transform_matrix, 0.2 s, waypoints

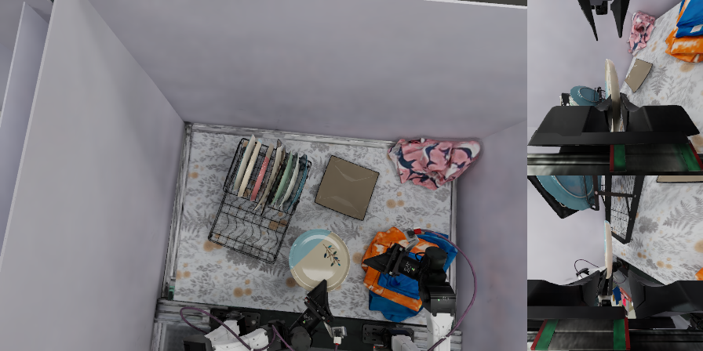R 301 -130 323, 33 79 -51, -8 -51 -85, 56. L 205 1 280, 79 -62 -2, -31 -37 -87, 14. Camera 364 219 1533, 15 2 -99, 10 -100 0
right matrix: 0.940 -0.076 0.331 0.301 -0.322 -0.515 0.795 -0.130 0.110 -0.854 -0.508 0.323; gripper: 0.056
left matrix: -0.534 -0.312 0.786 0.205 -0.692 -0.374 -0.618 0.001 0.487 -0.874 -0.016 0.280; gripper: 0.014

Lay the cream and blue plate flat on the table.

right matrix: 0.939 -0.077 0.334 0.301 -0.325 -0.514 0.794 -0.130 0.111 -0.855 -0.507 0.323
left matrix: -0.536 -0.302 0.788 0.205 -0.711 -0.341 -0.615 -0.003 0.455 -0.890 -0.032 0.270; gripper: 0.000
